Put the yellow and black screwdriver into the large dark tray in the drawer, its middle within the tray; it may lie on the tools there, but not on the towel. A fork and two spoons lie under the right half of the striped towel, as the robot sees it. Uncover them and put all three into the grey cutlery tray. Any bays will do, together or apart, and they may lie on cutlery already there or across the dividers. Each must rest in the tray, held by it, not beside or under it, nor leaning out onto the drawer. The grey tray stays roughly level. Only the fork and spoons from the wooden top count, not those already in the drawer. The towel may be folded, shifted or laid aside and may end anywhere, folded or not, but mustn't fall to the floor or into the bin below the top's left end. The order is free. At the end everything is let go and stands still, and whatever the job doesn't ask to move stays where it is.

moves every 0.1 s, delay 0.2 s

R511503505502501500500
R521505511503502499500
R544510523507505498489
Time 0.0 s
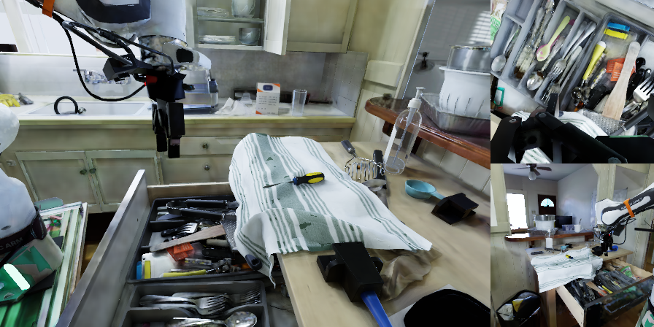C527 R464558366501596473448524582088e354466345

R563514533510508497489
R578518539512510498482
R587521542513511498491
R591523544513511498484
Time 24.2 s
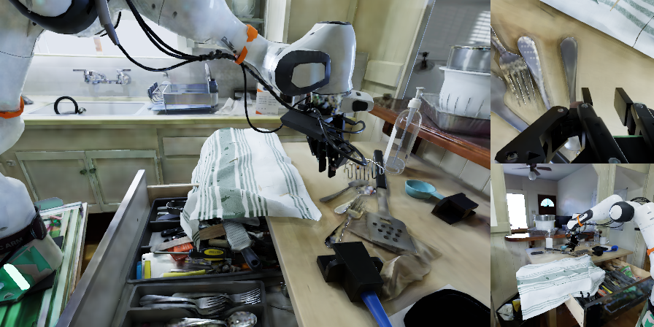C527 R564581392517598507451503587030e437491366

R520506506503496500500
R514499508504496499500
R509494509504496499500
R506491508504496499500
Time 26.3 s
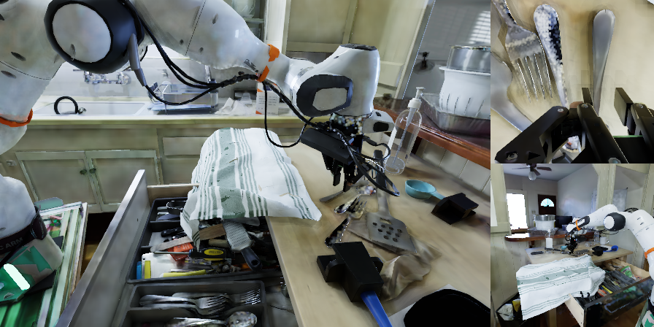C527 R572589392516598511447499585030e445501366

R504509500
R504508500
R505509500
R505509500
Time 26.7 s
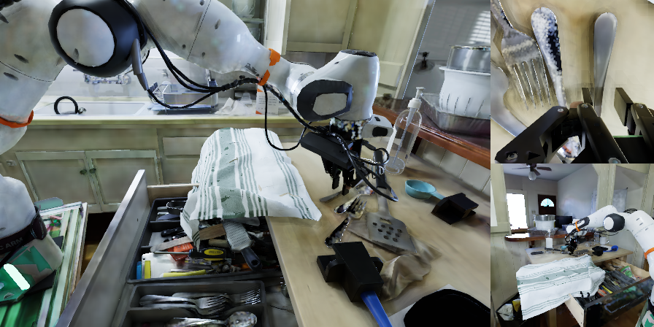C527 R572591392515598511447499585030e446503366

R505508500
R505509500
R500500500500500500500
hold
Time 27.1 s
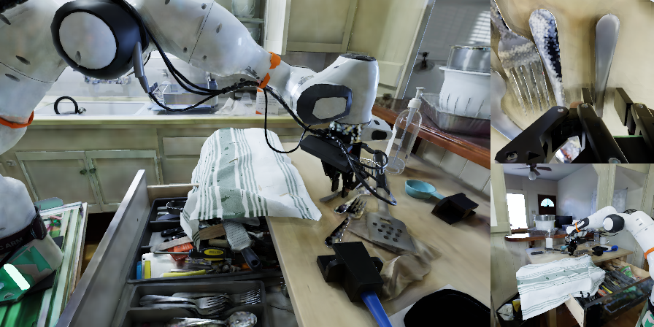C527 R572593392515598511447499585030e446503366

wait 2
R500500500500500500471
R500500500500500500471
R500500500500500500473
R500501500500500500484
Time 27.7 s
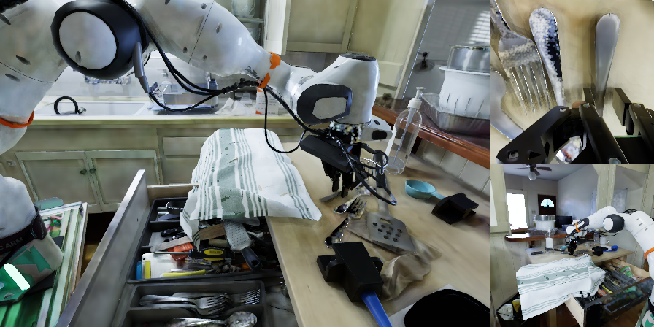C527 R572592392515598511447499585017e446503366

R500501500500500500490
R500501500500500500490
R500501500500500500490
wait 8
R498490499
R496479497
R489455493
R482432488
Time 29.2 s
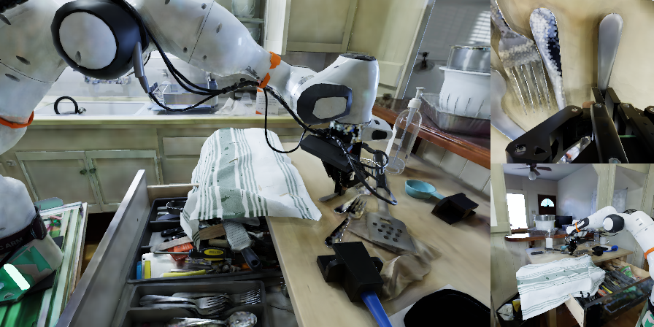C527 R572592392515598511447499585010e445502366

R462429474500504500490
R443437462500507500490
R424461452499510500490
R410482446499513501490
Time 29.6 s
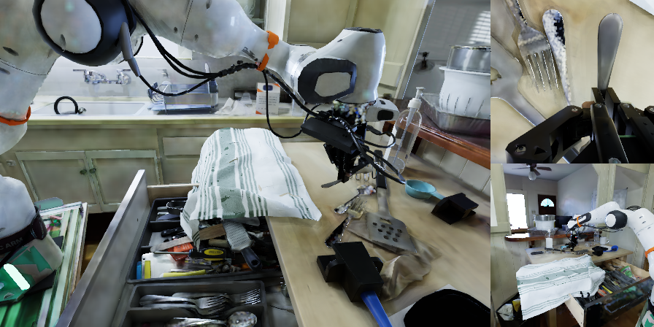C527 R569576388516598511448499585010e439494364

R404495444499515500490
R401500445499515499490
R400501445500516498490
R401499446500516497490
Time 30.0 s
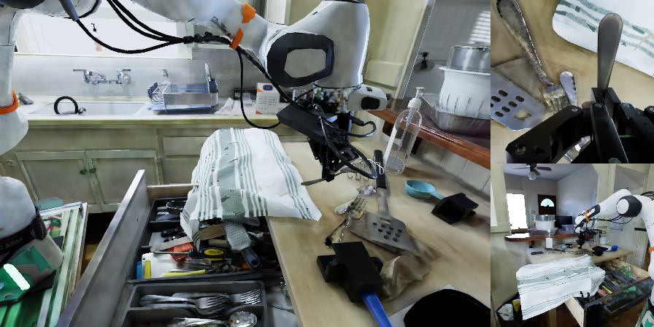C527 R549573372515599509457498590010e423478359

R402498446500516497490
R403498447499515496490
R405498448499515496490
R406498449498515496490
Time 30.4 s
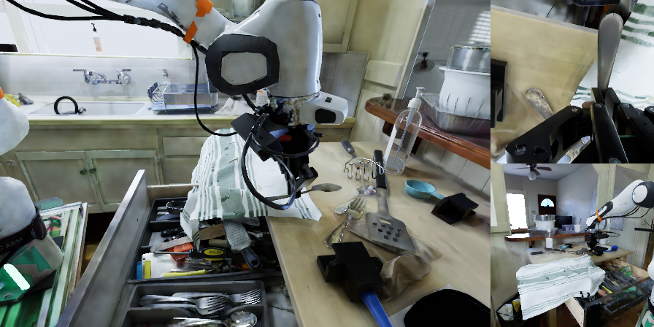C527 R526575356515599507470498595010e404468354

R408500450498515496490
R410503450498515496490
R415517454499514495490
R421530458499514495490
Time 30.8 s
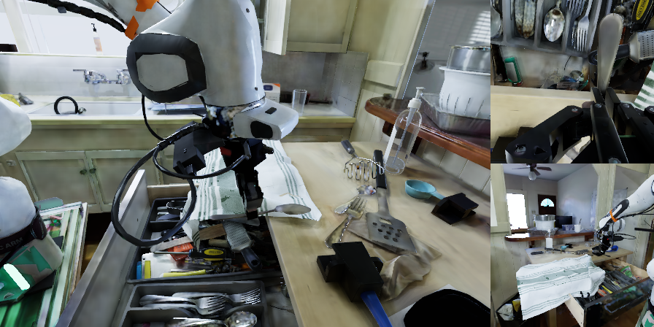C527 R502576340516599504483499599010e385463350

R435551468499510495490
R448565477499506496490
R463577486498503497490
R475584491498500497490
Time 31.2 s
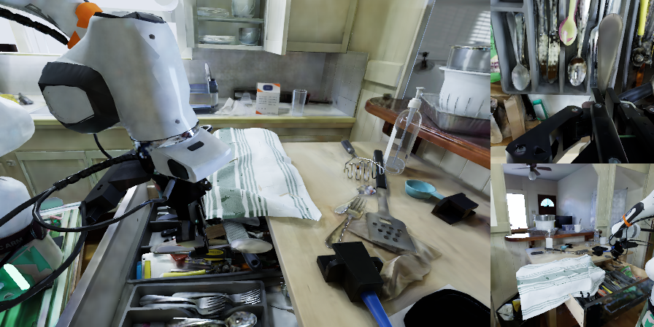C527 R483588328518598502495499600010e376463348

R485584494
R490583495
R495574493
R498567492496500500490e593529521
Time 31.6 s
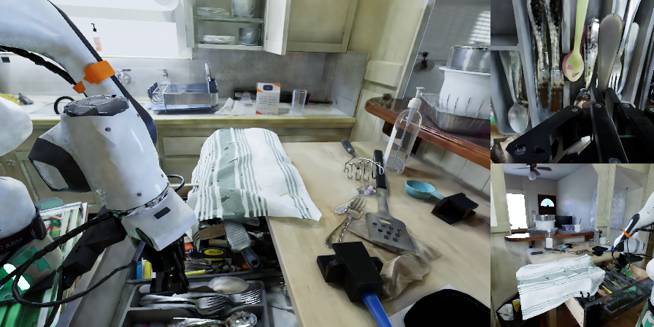C527 R476611327520598504495497600010e389464348

R501556492496500500490e579529515
R502549494496500500490e567528509
R501539494496500500490e552524504
R501527492496500501490
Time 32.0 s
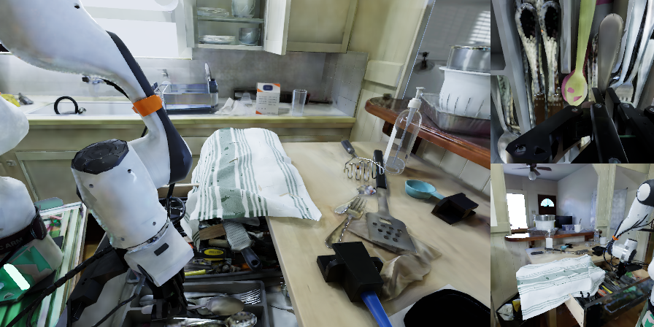C527 R476625327521598504495497600010e408469351

R502513490497500500516
R502502490497500499516
R501497491497500499516
R499495492497500499507
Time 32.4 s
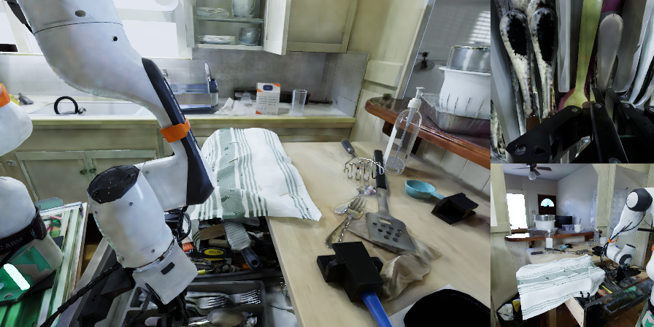C527 R476633327519598504495497600019e418474352

R498496494497501499500
R498496495
R498497497
R498497498
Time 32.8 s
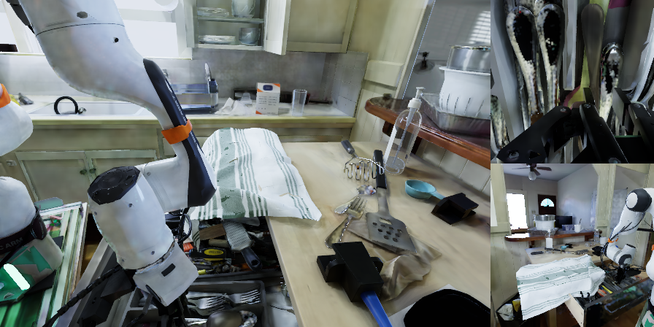C527 R476632325520598502495499600027e419474352

R498498500
R498498501
R498498501
R498498501
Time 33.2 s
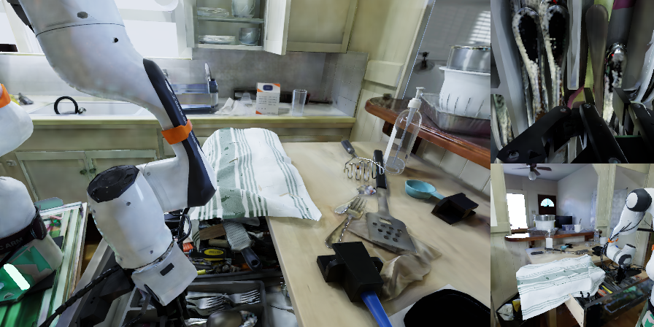C527 R476632325520598500495500600027e418474352

R498498501
R499498501
R499498501
hold
hold
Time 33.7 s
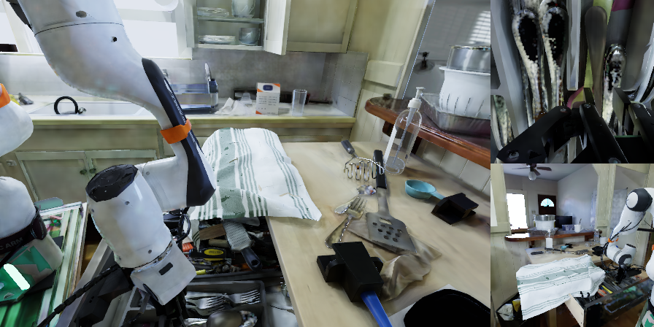C527 R476632325520598501495500600027e418474352

hold
hold
R502490501
R504479501
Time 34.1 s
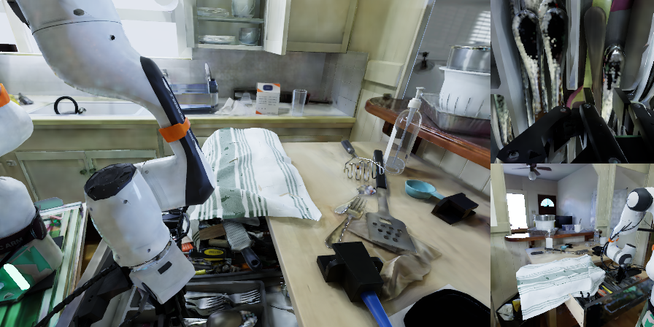C527 R476631325520598501495500600027e417473352

R507456503
R508436507
R507420513e395468476
R506407517504502501500e381472474
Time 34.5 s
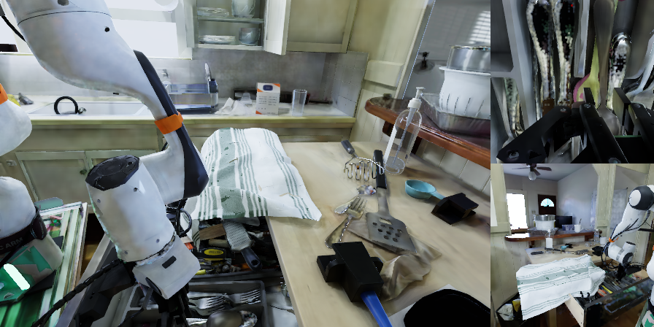C527 R479624323521598498493503600027e410470351

R510397518503502501500e382478477
R514388516502503502500e388484482
R525392514500498502500e416491488
R536403510498494503500
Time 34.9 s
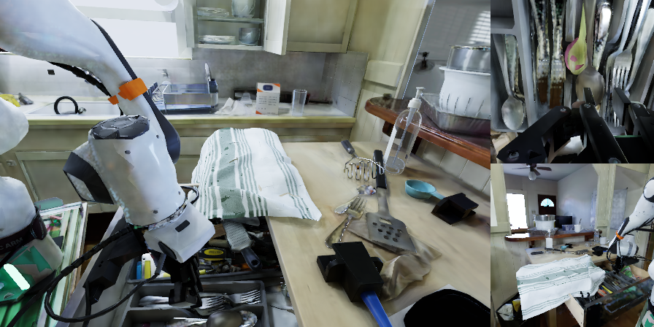C527 R485605329521598503491499600026e391465348

R549434512497484505500
R562462516495477508500
R575485520494472509500
R585500522495470510500
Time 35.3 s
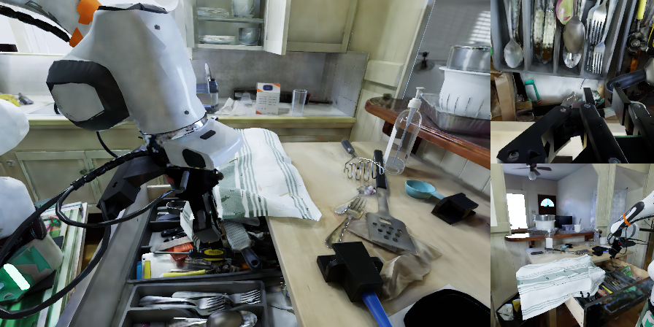C527 R496576334522597505478500598026e378463347

R592508522495470511505
R595512521494469511505
R596514521494468510506
R594516521494467510500
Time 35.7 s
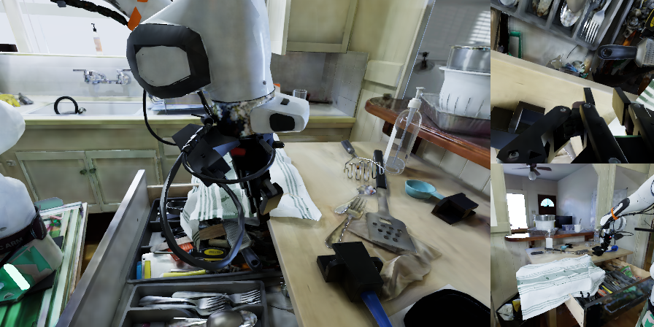C527 R518572342516599507450502586031e396466351

R588523520496476508500
R582529517497484507500
R569536512497492506500
R558540508498496505500
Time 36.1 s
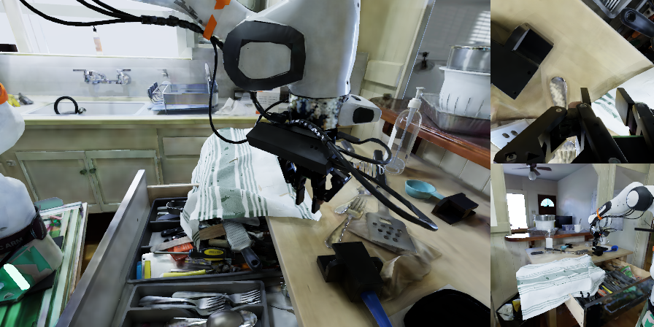C527 R541574350509599507428502569032e419475357

R543536504498498504500
R532530502499499504500
R522522500499500504500
R515516500499500503500
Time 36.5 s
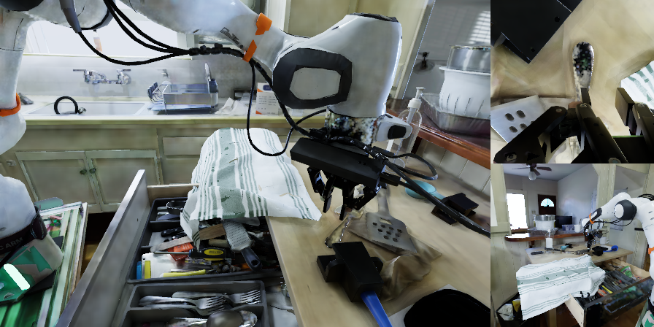C527 R554582353508600506426502567032e433485359

R510513499499500503500
R506512499499500503500
R503511499500501503500
R502512498500501504500
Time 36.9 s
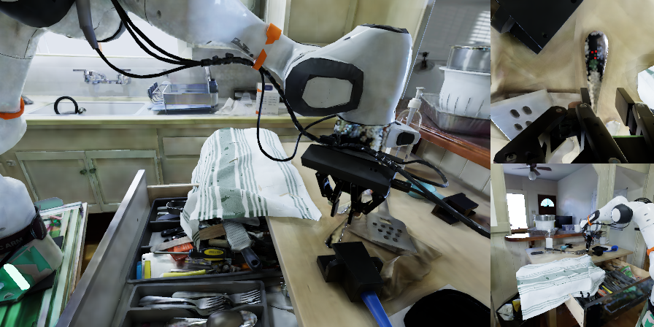C527 R558583354508600506425502567032e436489359

R501512498500501504500
R502512498499501504500
R503511499
R503508499
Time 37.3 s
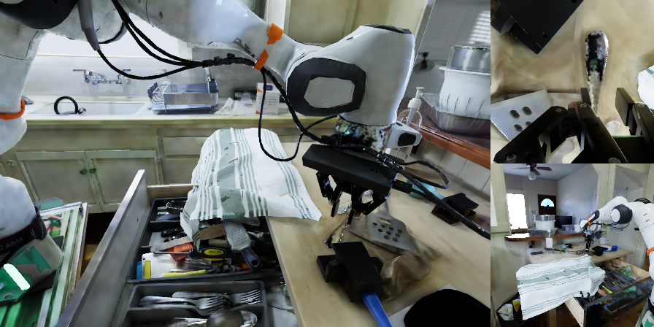C527 R558584353506600506425501567032e437490359

R502504499
hold
R499497499
R498497499
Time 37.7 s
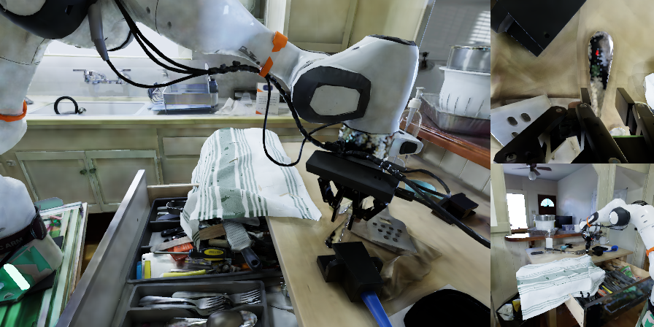C527 R559587353504600505425500566032e439492359

R498498500
R497499499
R497499499
R497499499
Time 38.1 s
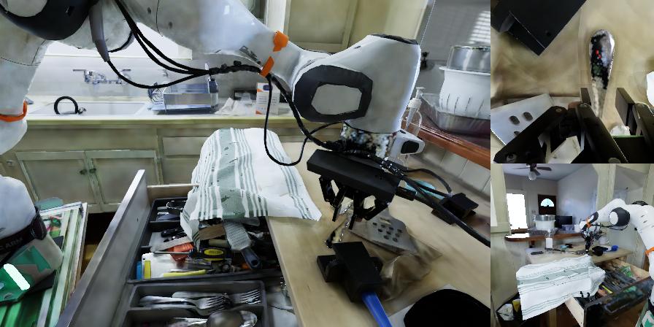C527 R559586353504600505426500567032e439492359

R497499499
R497499500
R497499500
R497499500
R497499500
R497499500
R498500500
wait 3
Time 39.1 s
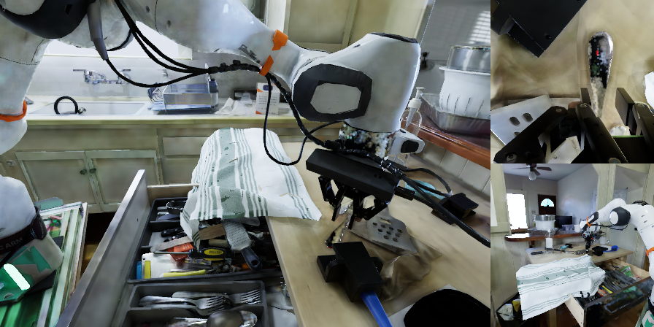C527 R558586353504600505426500567032e439492359

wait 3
R500506499500498499500
R500513499
R501516499
R503517499500497499500
R504514500500497498500
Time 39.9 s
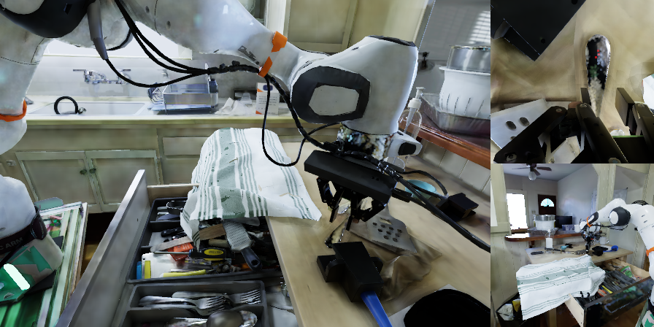C527 R557588353503600505426499568032e439492360

R506512501500497498500
R508509501500497498468
R508507501500497498468
R509506501500498498471
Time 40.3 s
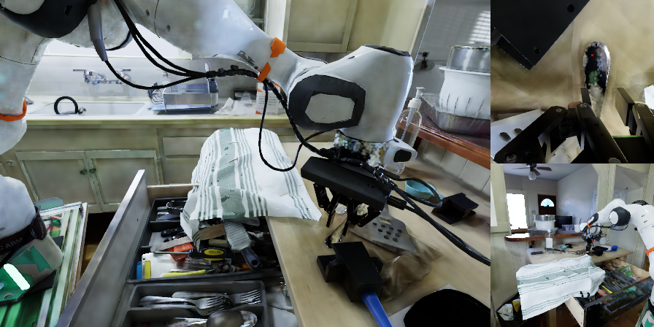C527 R556590353503600505426499567030e439492360

R509506500500498498481
R509506500500498498491
R508506501
R506505501
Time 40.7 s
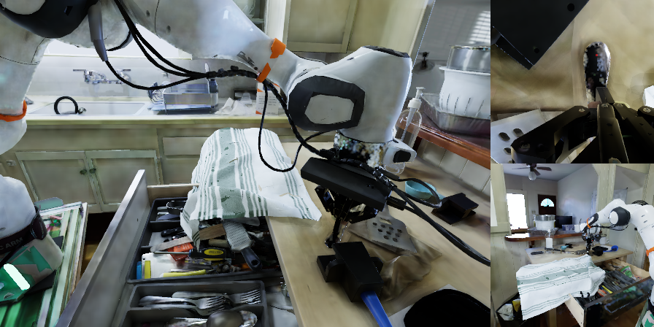C527 R557591353504600505426499567000e439492360

R506505501
R505505501
R504505500
R503505500
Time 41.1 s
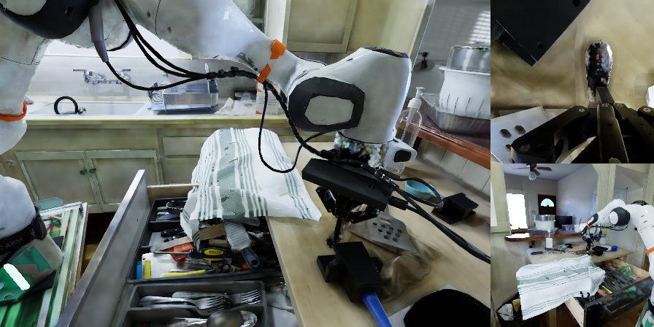C527 R557591353504600505425500566000e439492360

R502505500
R502505500
R501505500
R501505499
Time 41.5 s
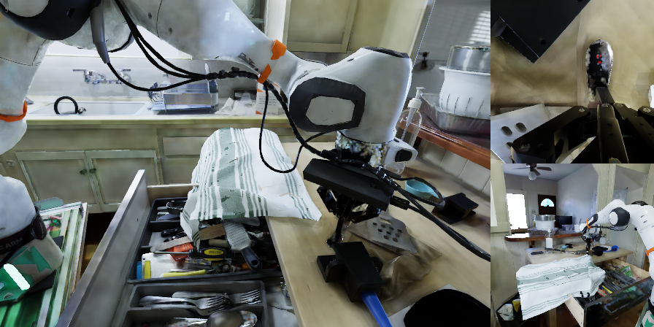C527 R558591353505600505425501566000e439492360

R501505499
R501505499
R501505499
R501505499
R501505499
R501499499501500500519
R500492499501500500519
R500489500501500500527
R499485499501500500518
R499484499501500501512
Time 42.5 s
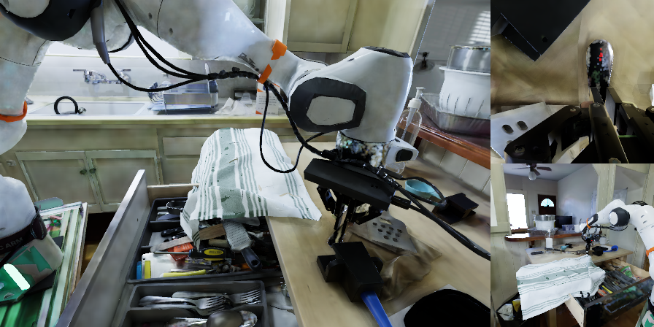C527 R558590353505600505424501566022e439492360

R498484499
R497486499
R495488499
R494489499
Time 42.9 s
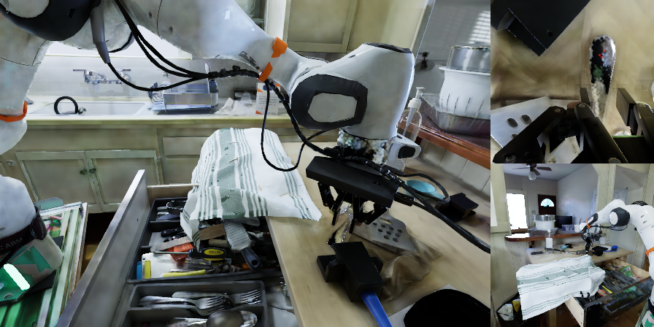C527 R560589353506600505424502565034e439492360

R494490499
R494490499
R495491499
R496493500
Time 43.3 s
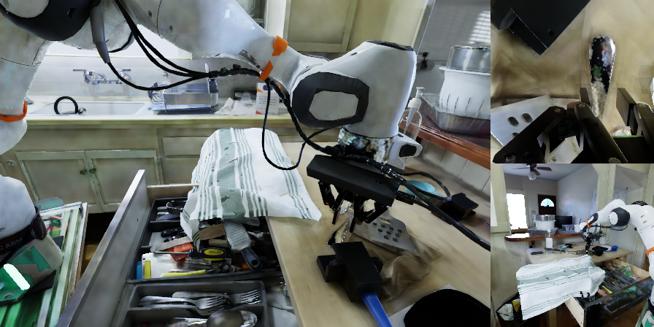C527 R559588353505600505424501565034e439492359

R496495500
R497497501
R497498501
R498500500
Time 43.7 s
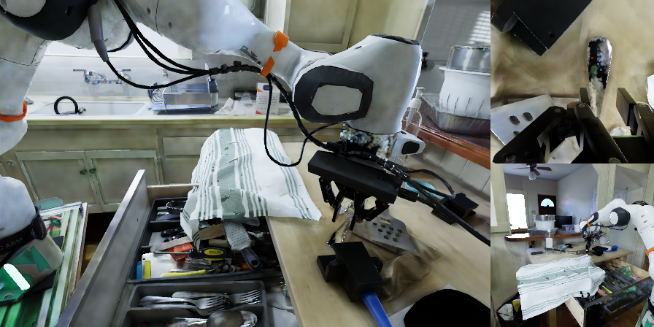C527 R559586353504600506424499565034e439492359

R498501500
R498501499
R498501499
R498501499
R498501499
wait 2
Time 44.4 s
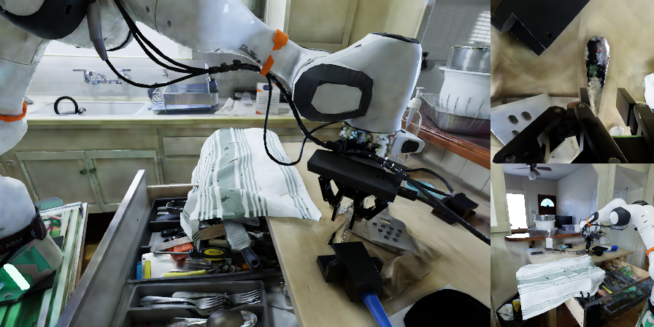C527 R558586353504600506424499565034e439492359

hold
hold
hold
hold
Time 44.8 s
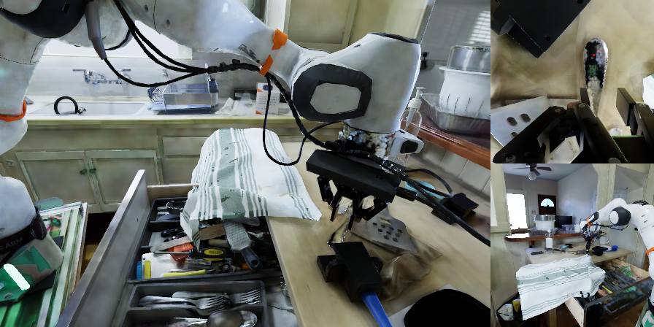C527 R558586353504600506424499565034e439491359

hold
R502503500
R503506499499499499500
R503508498499498499500
R504510498
R504511498500497499500
R505512497
R505513497
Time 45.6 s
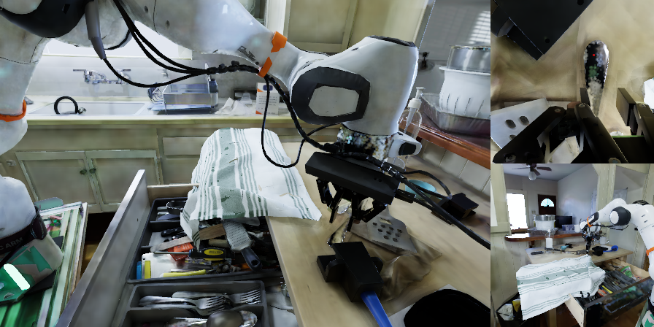C527 R557588353504600505424500565034e439491359

R506514498
R506514498
R507514499
R507515499
